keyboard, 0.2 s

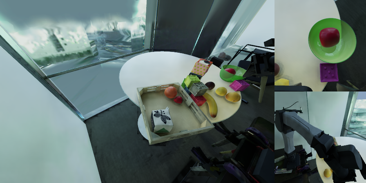R 663 296 409, 1 79 61, 100 -2 1, 74. Camera 423, 0 72 69, 100 0 0

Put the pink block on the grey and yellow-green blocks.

> d11 f4 w1 k1 x1
